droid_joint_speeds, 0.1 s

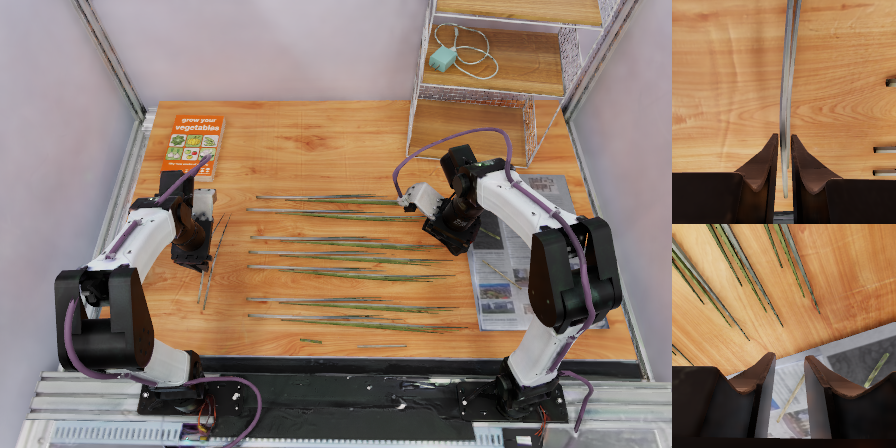R joints 16 101 72 -56 -9 -48, 307 -224 59, 6 16 -98, 90 -44 -2, 21. L joints 3 84 52 -45 2 5, 258 314 53, 23 -3 -97, -4 -100 2, 5. Camera -168 8 960, 50 2 -86, 2 -100 -2

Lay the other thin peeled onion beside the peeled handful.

[0.46, -0.09, -0.12, 0.02, 0.04, 0.33, 0.75, 0.00, 0.15, 0.03, 0.00, 0.01, 0.01, 0.96]
